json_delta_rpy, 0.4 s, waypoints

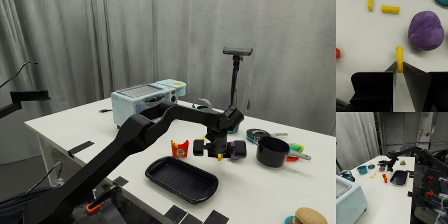R 612 31 38, 47 26 -84, 62 -78 11, 8. Camera 37 -378 491, 57 74 -36, 79 -61 0

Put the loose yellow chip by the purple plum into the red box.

{"arm": {"position": {"x": -12.0, "y": 22.3, "z": 36.5}, "rotation": {"roll": -17.4, "pitch": -5.9, "yaw": 20.7}, "grip": 0.00}}
